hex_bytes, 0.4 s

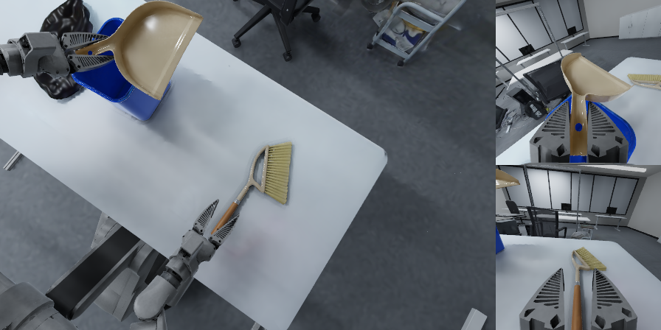R -68 978 38, 54 42 73, 82 -7 -57, 70. L -383 774 469, 70 55 46, 35 30 -89, 45. Camera 1104, 0 98 18, 100 0 0

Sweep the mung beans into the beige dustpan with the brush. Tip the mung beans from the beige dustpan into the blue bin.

8008008008008008006718EAA138C97E17D9768B88
